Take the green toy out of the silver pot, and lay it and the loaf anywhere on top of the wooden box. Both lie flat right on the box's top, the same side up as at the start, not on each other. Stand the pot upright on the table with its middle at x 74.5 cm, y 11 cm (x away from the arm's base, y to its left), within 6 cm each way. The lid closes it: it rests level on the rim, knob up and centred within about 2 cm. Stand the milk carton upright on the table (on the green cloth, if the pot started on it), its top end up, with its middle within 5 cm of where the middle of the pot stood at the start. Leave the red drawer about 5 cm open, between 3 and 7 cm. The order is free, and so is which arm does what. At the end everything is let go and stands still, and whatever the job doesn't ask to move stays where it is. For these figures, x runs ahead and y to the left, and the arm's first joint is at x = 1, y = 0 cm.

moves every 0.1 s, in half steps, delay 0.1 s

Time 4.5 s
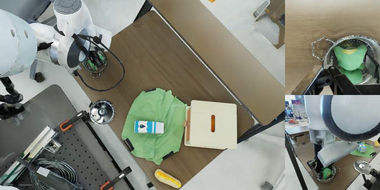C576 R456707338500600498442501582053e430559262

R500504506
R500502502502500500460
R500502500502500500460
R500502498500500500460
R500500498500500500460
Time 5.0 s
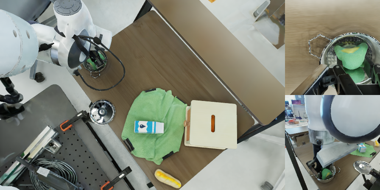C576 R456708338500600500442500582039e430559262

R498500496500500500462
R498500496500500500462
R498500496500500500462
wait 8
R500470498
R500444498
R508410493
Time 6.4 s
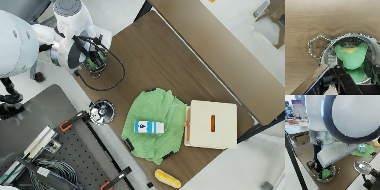C576 R456707339500600500442500582038e429557261

R515386485498498500490
R545394455496492502490
R575410428496484504490
R603432404496478506490
R618446393497474508490
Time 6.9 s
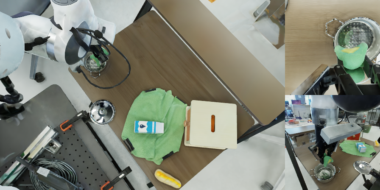C576 R467692333504600501439502579038e429550253

R622450393497472508490
R619448399497470508490
R615446405499468508490
R613446407499468508490
R616444411499468508490
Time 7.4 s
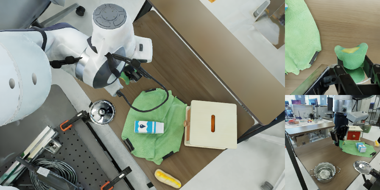C576 R494685312504600500427503569038e436546241

R618446413499468508490
R622446417501468510490
R624446419501468510490
R628448420503468510490
R631448422503468508490
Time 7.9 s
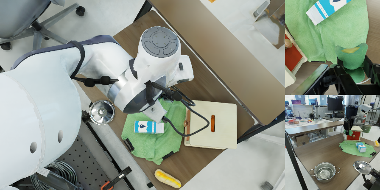C576 R519677293504600498417504556038e442545232

R631452424503468508490
R633458426503468510490
R625470435503470510490
R620480443505472510490
R592516465505478510490
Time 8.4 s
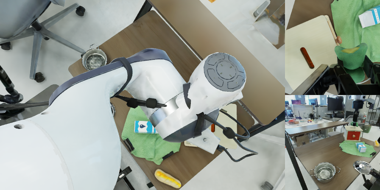C576 R542669275504600498409504541038e448548226

R565548483505484510490
R536564501505488510490
R519564513505492508490
R515550517504492506490
R517538517506494504490
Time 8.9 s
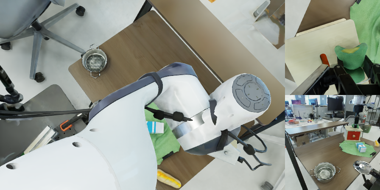C576 R548679271500600497407501537038e455554226

R517520515506494502490
R517510515506494500490
R515502513506494500490
R515500513506494500490
R513500511504494502490
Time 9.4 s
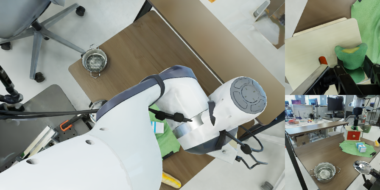C576 R549681272501600498407501537038e457556226

R513502511504494502490
R511502511504496502490
R507502510
R502502506
hold
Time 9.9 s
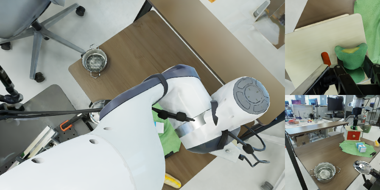C576 R551681273501600500406501535038e457557227

hold
R496500498
R496500498
R496500498
R496500498500500502520
R496500498500500502520
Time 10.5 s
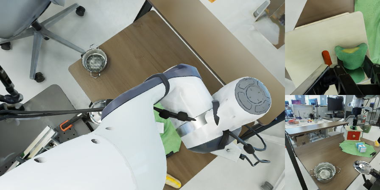C576 R551681273500600500406500535042e458558227

R496500498500500502520
R498498498500500500513
hold
R500496500
R500496500
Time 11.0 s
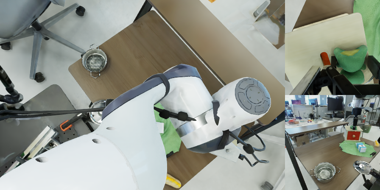C576 R550681273500600500406500535058e457557226

R500496500
R500496500
R500496500
R500496500
R500496500
R500470498
R500446498
R495410490500494500500
R487384483498488502500
R473394464498472502500
R462416449500460502500
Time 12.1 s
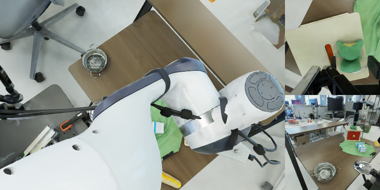C576 R551665271501600500404501527058e453552224

R456458443500456502500
R452490441498458504500
R450510444498458504500
R452520447500458502500
R451528437500446500500
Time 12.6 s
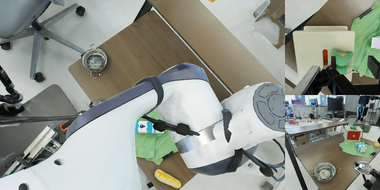C576 R546662262499600499400499502058e448545218

R448536426502436498500
R443546412502426496500
R441552404502420496500
R436562400500416496500
R436568400500414494500
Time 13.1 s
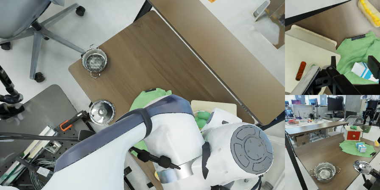C576 R536673245497600501412498453058e445542212

R437576402500414494500
R437582404500414494500
R443582414500422494500
R450582423502428494500
R468574452502450496500
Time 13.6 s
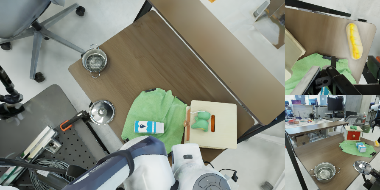C576 R527686229498600500442499419058e446542206

R482568475502468496500
R496548494502482496500
R504530504502490496500
R506516502500494496500
R508508499
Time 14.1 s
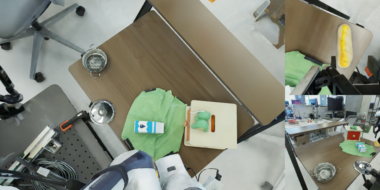C576 R523694226498600500453499412058e448544204

R510506499
R510506499
R508506499
R504506500
R502506498
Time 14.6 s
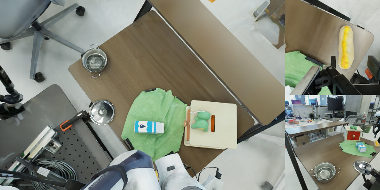C576 R524694226500600500454500411058e449544204

R502504498
hold
hold
hold
hold
hold
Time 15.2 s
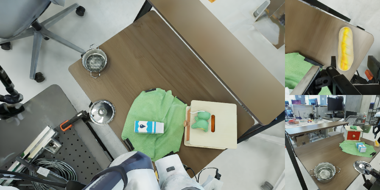C576 R525695226500600500454500411058e449545204

hold
hold
hold
hold
hold
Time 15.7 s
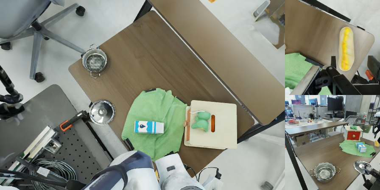C576 R525695226500600500454500411058e450545204

R502518502
R504536504
R506554504
R506570506
R506570504
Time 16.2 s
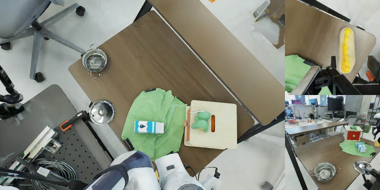C576 R525700226500600499454499411058e452547204

R506566504
R508544503
R508524503
R508510503
R506502502
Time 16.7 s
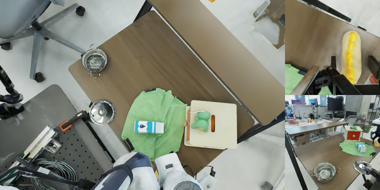C576 R525708226499600500454500411058e457553205

hold
hold
R500502500500498500460
R500502500500500500460
R500502500502500500460
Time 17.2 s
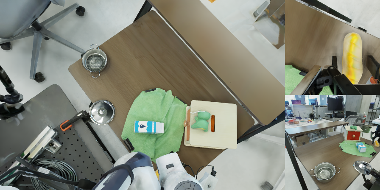C576 R526708226500600500454500411040e458553205

R500502500502500500460
R500502500502500500465
R498502500500500500472
R498502500500500500472
R498502500500500500472
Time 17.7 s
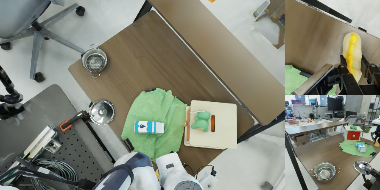C576 R527707227501600500454500411028e455551205

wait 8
R498474500
R498448500
R504400506500504500490
R509356511500508500490
R522330530500526502490
R534320548500540504490
R551332570500554506490
R567350587500562506490
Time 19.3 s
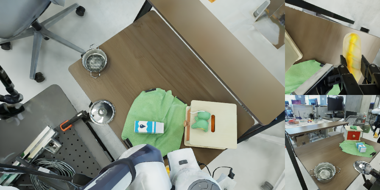C576 R534684232503600500440502420028e449544206

R580372602500570506490
R588388610503576508490
R599412613503582508490
R609432616503586508490
R617470620503588508490
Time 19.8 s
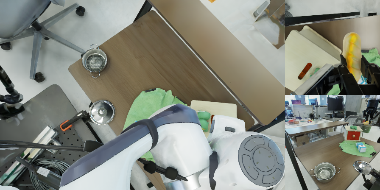C576 R550664250504600499410503457028e449546214

R619498623505588508490
R611528612505578508490
R600548601505570508490
R569562571503548508490
R546568547503528508490
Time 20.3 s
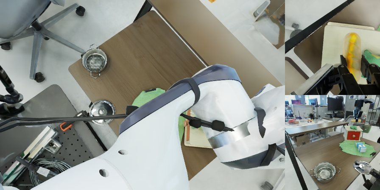C576 R569672268503600498400503504028e462563224

R522554526503514508490
R509536517502508506490
R505518514504504506490
R503508514504502504490
R499504514
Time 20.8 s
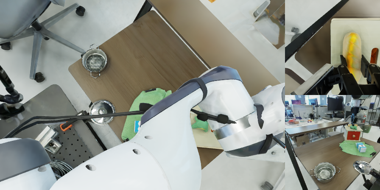C576 R571680269502600498400502508028e467572227

R497504512504502504490
R495504512504502504490
R495504512504502504490
R495504512504502504490
R495504512504502504490
R495504512
R495504512
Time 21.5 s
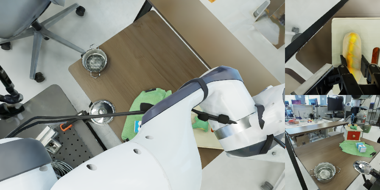C576 R572680269502600499400502509028e467573227

R495504512
R495504512502500504521
R495504512502500504521
R495504512502500504521
R497498510502500504512
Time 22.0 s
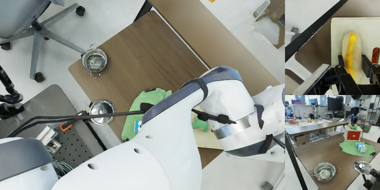C576 R572681270502600499400502509045e467573227

R495496508
R492494507
R492496507
R492496505
R494496502
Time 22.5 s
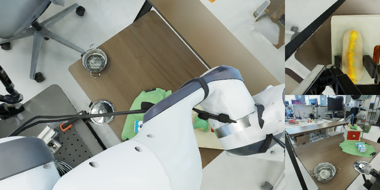C576 R571681271501600500400501510048e467574228

R496494500
R498494498
R500496498
R502468496
R502440498
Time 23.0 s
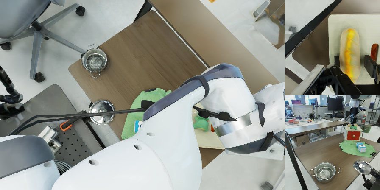C576 R571680271499600500400500510048e466572228

R484404507
R467376516
R423392542500496500486
R386422561500496500486
R351468573498496500490
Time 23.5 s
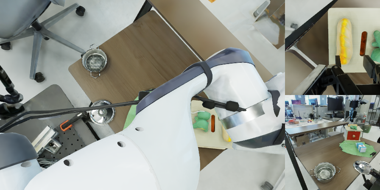C576 R565665279499600500400499506034e461565230

R331502579498498500500
R329520579500498498500
R331526575
R335522570502500494500
R337518570501500492500
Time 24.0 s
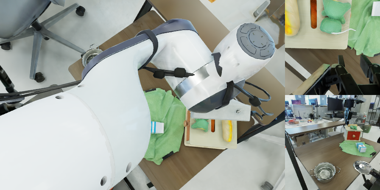C576 R539670296496600500400496503034e452555234

R339516570501498492500
R341514572499498492500
R343516572499498492500
R347516574499498490500
R349516573501496490500
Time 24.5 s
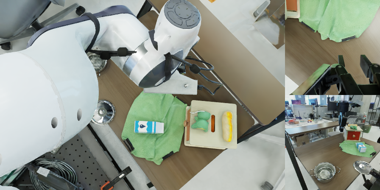C576 R511676313496600499400496500034e443550239

R351516575501496490500
R353516575501496490500
R355516577501498490500
R357518579503498492500
R360520581503496492500
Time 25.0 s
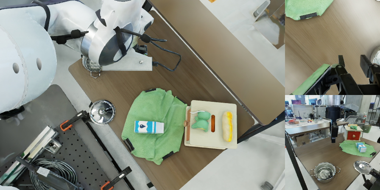C576 R483681329497600498400497497034e436549247

R385544567503498492500
R410570555503498492500
R448578532506500494500
R479578518506502494500
R501550508506502494500
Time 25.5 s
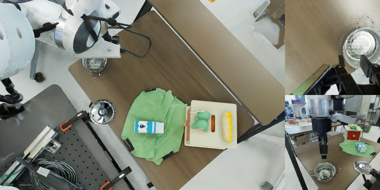C576 R465692338497600497400497495034e432552254

R509524507506502494500
R507502512506502494500
R503492514506500494500
R503490512506500494500
R501492510506500494500
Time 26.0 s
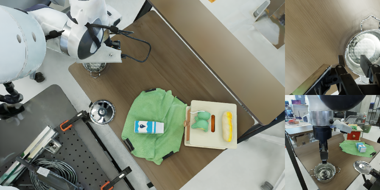C576 R466696338498600498400498495034e434556256

R498492506504502494500
R494494502
R492496499
R492496495
R493496492
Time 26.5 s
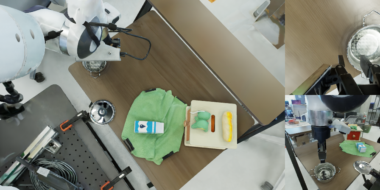C576 R466696340501600500400500496034e434555256

R497494492
R500494494
R500494496
hold
hold
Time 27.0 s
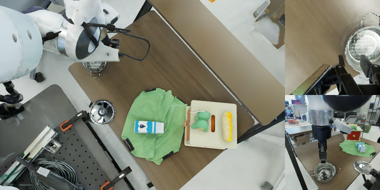C576 R466695339501600500400501496034e433555255

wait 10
R502516498
R506530494
R505548492
R508562493
R508562497
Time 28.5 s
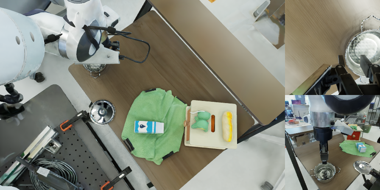C576 R466699337500600499400500496034e434556256

R508558501
R508540505
R511524509
R513514511
R513508511
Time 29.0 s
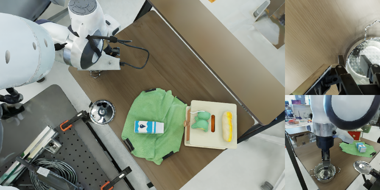C576 R465705336499600499400499496034e436559258

R513508511
R513508509
R511510509500498498466
R507508508500498498466
R502506506500498500469
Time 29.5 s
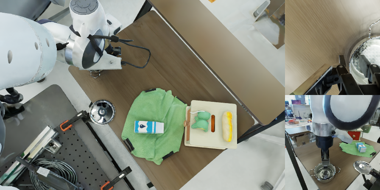C576 R467706337500600500400500496021e436560258

R500502504500500500479
R500500500500500500489
R500500498500500500493
R498500496500500500493
R498500496500500500493
R498500496
R498500496
R498500496
R498500496
R498500496
R498500496
R498500496
R498500496
R498500496
R498500496
R498500496
R498500496
R500472496
R500446496
R517428491500508500493
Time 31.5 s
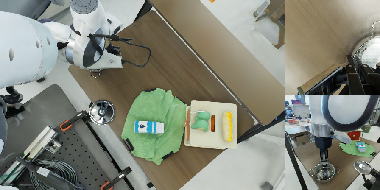C576 R467705338501600500400501496007e436560258

R533418482498514502494
R548426470496522504494
R561438463496528504494
R589446455496538504494
R611450452496548506494
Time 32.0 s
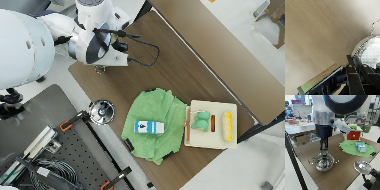C576 R478695337503600501400503507007e437556254

R635454448496556506494
R647454449498562506494
R651464453498564506494
R651478457499566508494
R652498463501566508494
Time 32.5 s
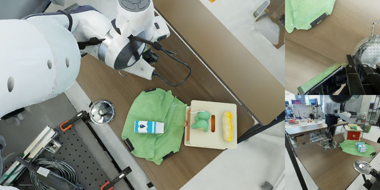C576 R510688325504600500412503547007e444559251

R652514467501566508494
R638534472501560508494
R625548477501554510494
R582568492501536510494
R546582503501524510494
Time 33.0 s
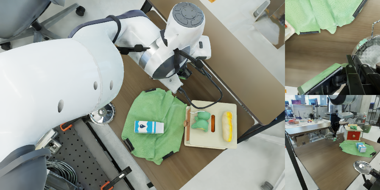C576 R534693319504600499430503572007e451569252

R517576509503514508494
R501560510503508508494
R499542510502506506494
R501530510504504506494
R501516510504504504494
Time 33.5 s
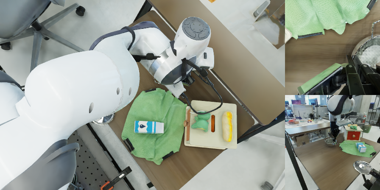C576 R536705319502600498433503574007e455579254

R499510508504504504494
R496510506504504506494
R494510504504504506494
R494510504504504506494
R494508502502502506494
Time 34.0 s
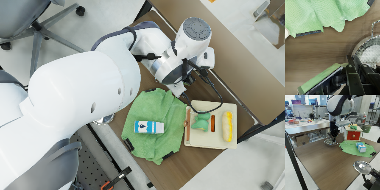C576 R536705320502600499434502575007e456581254

R494508500
R494508500
R494506498
R494506498
R494506498
R494506496500500502531
